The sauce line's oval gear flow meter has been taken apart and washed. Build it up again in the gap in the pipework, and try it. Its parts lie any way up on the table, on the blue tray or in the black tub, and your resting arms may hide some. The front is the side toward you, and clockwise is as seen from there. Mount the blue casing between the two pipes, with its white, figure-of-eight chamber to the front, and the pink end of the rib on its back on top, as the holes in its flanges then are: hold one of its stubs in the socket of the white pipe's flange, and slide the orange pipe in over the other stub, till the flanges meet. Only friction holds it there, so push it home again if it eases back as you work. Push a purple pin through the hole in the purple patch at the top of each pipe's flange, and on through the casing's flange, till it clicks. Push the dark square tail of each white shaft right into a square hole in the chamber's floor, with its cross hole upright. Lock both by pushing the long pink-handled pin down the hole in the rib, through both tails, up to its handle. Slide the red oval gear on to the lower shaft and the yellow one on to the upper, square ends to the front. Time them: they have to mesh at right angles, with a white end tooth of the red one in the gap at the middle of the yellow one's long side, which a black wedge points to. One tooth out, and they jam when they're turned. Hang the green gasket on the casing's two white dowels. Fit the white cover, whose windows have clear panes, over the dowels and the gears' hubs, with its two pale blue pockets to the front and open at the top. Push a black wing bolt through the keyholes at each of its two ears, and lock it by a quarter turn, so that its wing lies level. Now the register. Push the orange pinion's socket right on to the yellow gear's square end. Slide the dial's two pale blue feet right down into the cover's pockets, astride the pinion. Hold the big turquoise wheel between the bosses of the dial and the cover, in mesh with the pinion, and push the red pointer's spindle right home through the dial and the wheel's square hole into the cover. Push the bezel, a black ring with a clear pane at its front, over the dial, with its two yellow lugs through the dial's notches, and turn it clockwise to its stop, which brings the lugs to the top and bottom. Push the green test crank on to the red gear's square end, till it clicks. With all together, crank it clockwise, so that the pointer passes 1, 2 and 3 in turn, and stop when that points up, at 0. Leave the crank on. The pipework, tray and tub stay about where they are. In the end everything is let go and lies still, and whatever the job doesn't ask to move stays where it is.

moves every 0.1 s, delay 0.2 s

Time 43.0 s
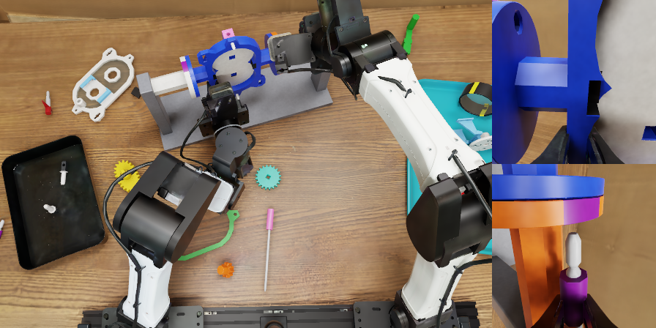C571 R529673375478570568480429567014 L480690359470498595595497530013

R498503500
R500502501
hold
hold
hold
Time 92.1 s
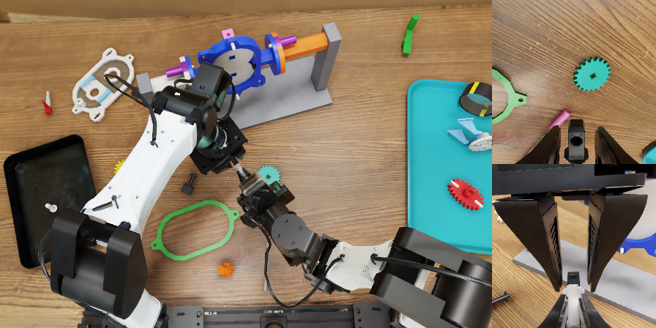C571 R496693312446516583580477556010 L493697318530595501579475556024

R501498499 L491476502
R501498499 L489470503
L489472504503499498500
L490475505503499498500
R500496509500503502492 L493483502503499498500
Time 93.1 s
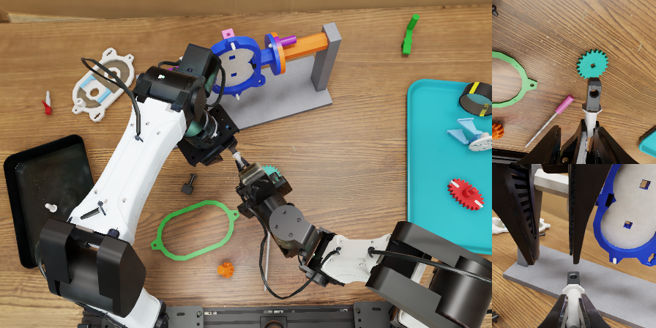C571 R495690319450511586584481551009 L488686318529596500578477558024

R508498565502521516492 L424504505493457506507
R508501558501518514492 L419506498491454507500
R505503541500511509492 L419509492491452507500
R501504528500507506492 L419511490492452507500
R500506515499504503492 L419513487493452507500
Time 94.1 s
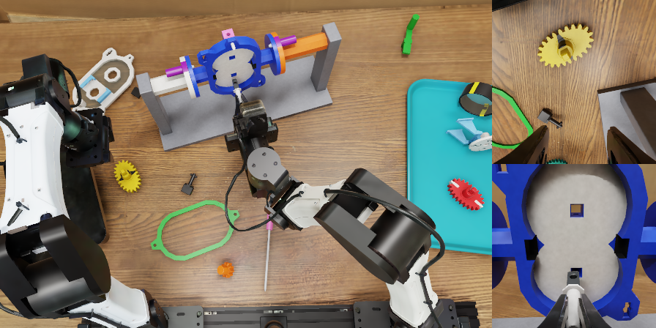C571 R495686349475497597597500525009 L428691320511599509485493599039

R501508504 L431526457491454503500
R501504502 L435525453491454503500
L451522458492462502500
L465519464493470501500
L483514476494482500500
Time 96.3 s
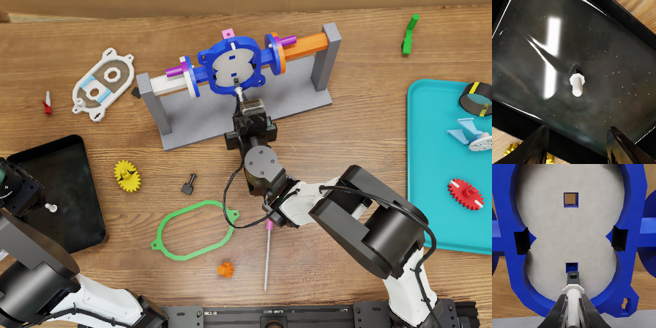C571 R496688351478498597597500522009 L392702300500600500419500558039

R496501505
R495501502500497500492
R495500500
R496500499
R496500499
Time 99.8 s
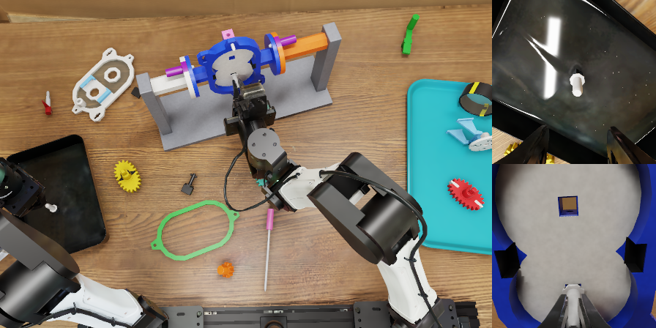C571 R494688359471496596596505529009 L392702300500600499419501558039

R502498507
R502498507
R502498506
R502497506
R502497506
R502498506
R502497506
R502498506
R502497506
R502498506
R502498506
R502498506
R502498506
R502497506
R501493506503501502492
R500488505505501503492
R500489505505501503492
R500489505504501502492
R504494507502502503492
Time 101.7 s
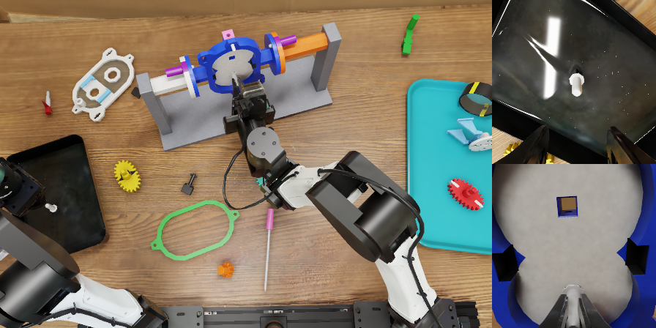C571 R493688360472495596596506529009 L392702300500600500419500558039

R509498508500504504492
R504502506500502501492
R500506503500501498492
R499506503500500497492
R500505503
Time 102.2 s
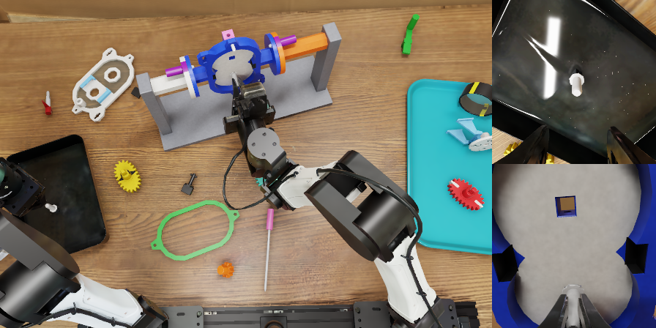C571 R493688360472494596596507529009 L392702300500600500419500558039

R500506503
R496501502501499496492
R493496501503498495492
R496497502502499497492
R499497504502500498492
R500498504
R500498505501501500492
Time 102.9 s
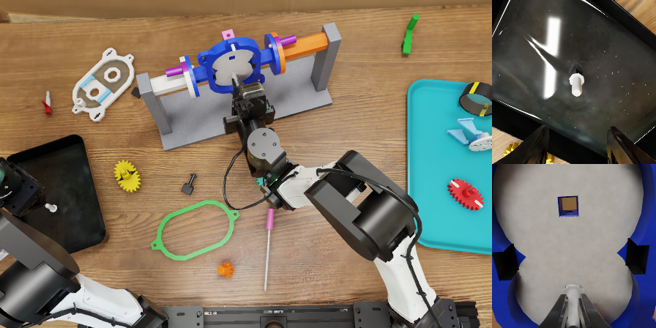C571 R493688360472494596596505529009 L392702300500600500419500558039

R502498506500501501492
R502498505
R501498505
R501498505
R502498505
R501498505
R501498505
R501498505
R502498505
R501498505
R501498505
R501498505
R501498505
R502498505
R500498502
R499499499
R500499494
R501500489500500500492
R505501486
R506502481
R506502477
R506503474499502499492
R505502475499503499492
R504502475499505499492
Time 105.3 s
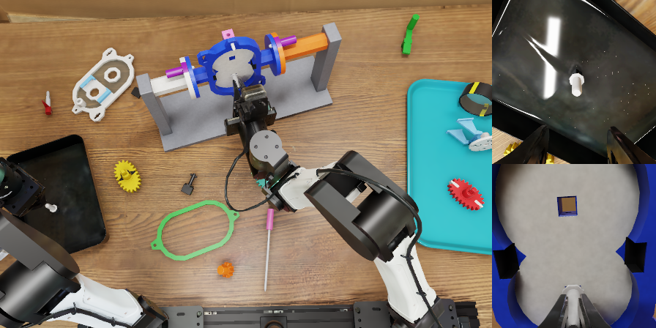C571 R494688359471493595595505530009 L392702300500600500419500558039

R504502475499506500492
R504502476499506500492
R503502478499505500492
R504502482498505500492
R504503485498504499492
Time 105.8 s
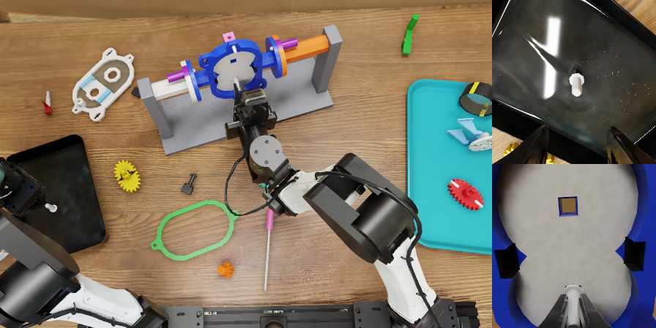C571 R494688357472492596596505528010 L392702300500600500419500558039

R504504485498504500492
R504503487498504500492
R503503489498504500492
R503503489498504500492
R503503489498504500492
R503503489498504500492
R503503489498504500492
R503503489498504500492
R503503489498504500492
R503503489498504500492
R503503489498504500492
R503503489498504500492
R503503489498504500492
R503503489498504500492
R503503489498504500492
R503503489498504500492
R502503490498503500492
R502502492498503500492
R502501495497502499492
R501501498497501499492
R501500499
R501499501498499500492
R501498504
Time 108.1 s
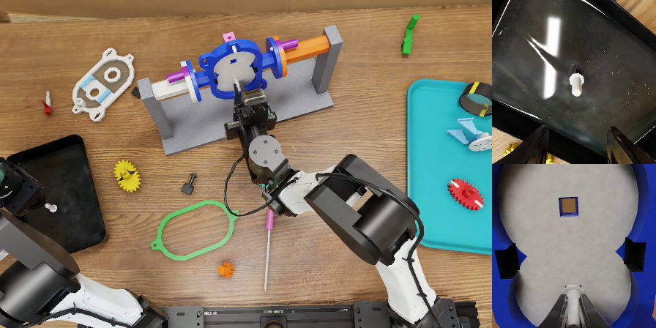C571 R494688357473493596596504527010 L392702300500600500419500558039

R501498505
R502498505
R501497505
R500497505
R500497504
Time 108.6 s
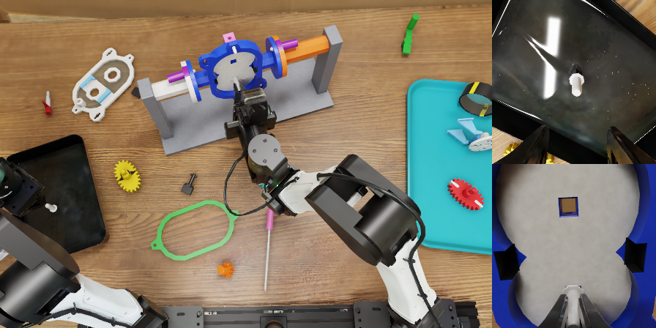C571 R494688357473494596596505527010 L391702300500600500419500558039

R501497504
R501497504
R501497504
R501497504
R500498504
R500498503
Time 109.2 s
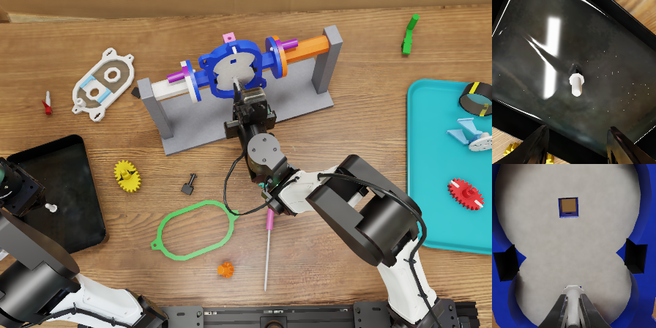C571 R494688357473495596596505528010 L391702300500600500419500558039

R501498503
R501498503
R501498503
R501498503
R501498503
R501494505503498502492
R502490506505499503492
R502490506505499503492
R502491505505499502492
R505495507503501503492
R509500508501502504492
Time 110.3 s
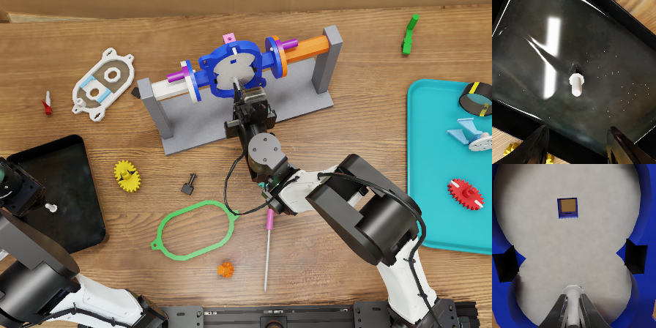C571 R494688357472494596596505528010 L391702300500600500419500558039

R504504505500500501492
R500507502500499498492
R500507502
R500507502
R500507502
R497502501502498497492
R494497500504496496492
R496498502503497497492
R499499503502499499492
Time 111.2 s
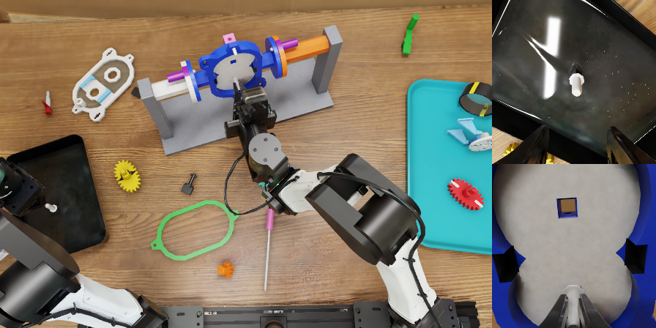C571 R494688357472494596596505529009 L391702300500600500419500558039

R500499503
R501499504501499501492
R502499505501500502492
R502499505
R502499504
R502499504
R502499505
R502499505
R502499504
R502499504
R502499504
R502499504
R502499504
R502499504
R502499504
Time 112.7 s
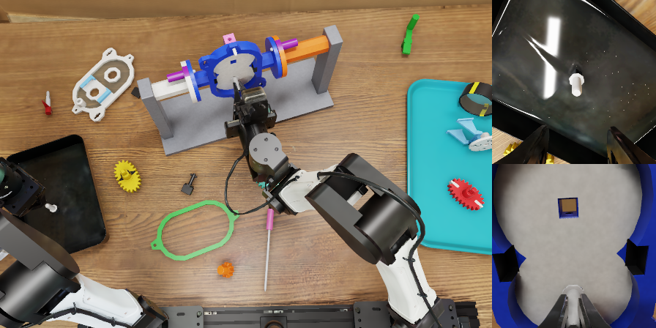C571 R494688357471494596596505529009 L391702300500600500419500558039

R502499504
R501499501
R499499498
R501500493501499500492
R502501488
R503501483
R504501480499500500492
R505501480500502500492
R504501478500503499492
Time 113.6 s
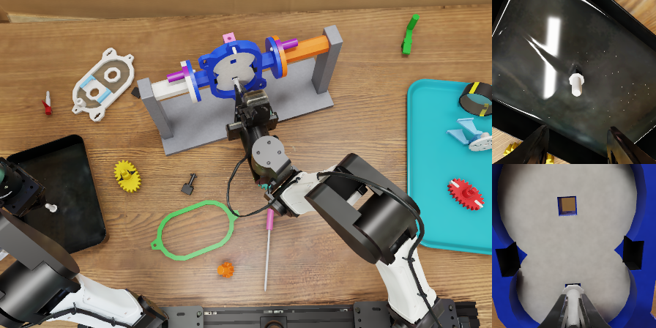C571 R495688356470492595595506530009 L391702300500600500419500558039

R504501481500504499492
R503502483500504499492
R503502483500505499492
R502502485500504498492
R502502487500503498492
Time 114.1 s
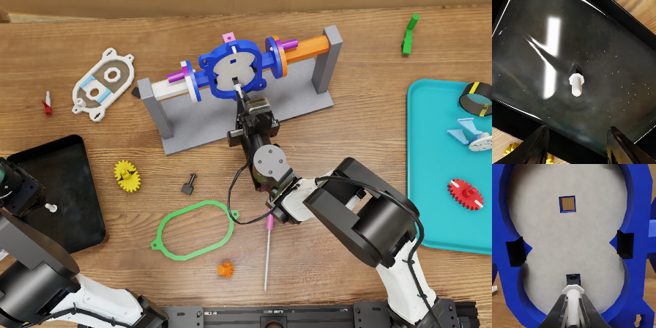C571 R496688353472491596595507529009 L391702300500600500419500558039

R503501492500502498492
R503501496
R503500496
R502500498
R502500500500502498492
R502500500500503498492
hold
R501500498
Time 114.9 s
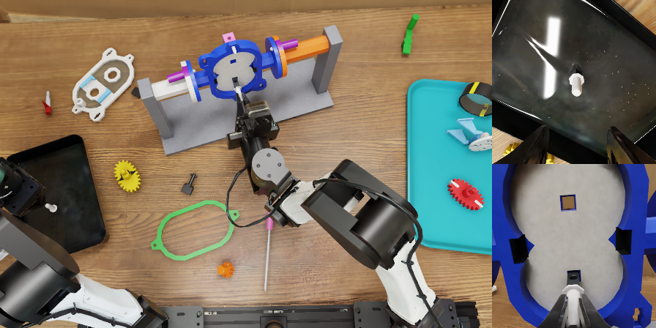C571 R496688352473491596596507527009 L391702300500600500419500558039

R501500498
R501499498
R502499499
R502499499
R502500499
hold
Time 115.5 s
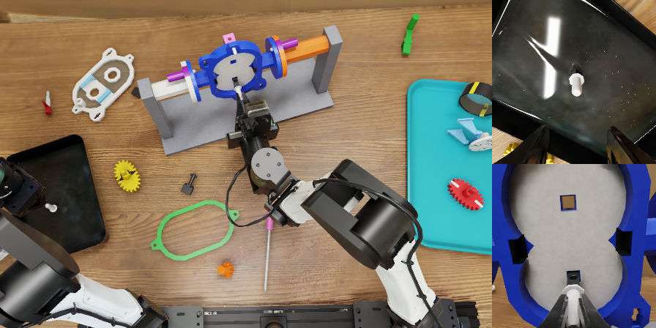C571 R496688352474491596596506526009 L391702300500600500419500558039

hold
hold
hold
hold
R499500499
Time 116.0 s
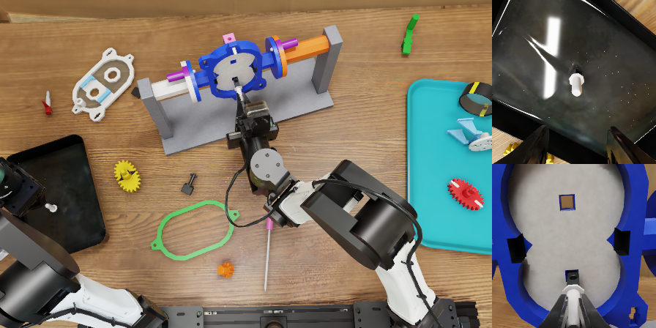C571 R496688352475492597597505525009 L391702300500600500419500558039

R498501498500499500492
R499501500
R499501501500498500492
R499501503500496500492
R499501505500495500492
R498501504500494500492
R498501504500493500492
R498501503500494500492
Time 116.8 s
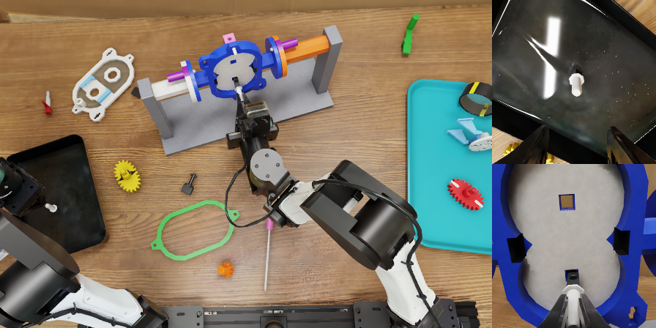C571 R496688352475492597597505525009 L391702300500600500419500558039

R498501503500495500492
R498501502500495500492
R498501502500495500492
R498502501500496500492
R498502500
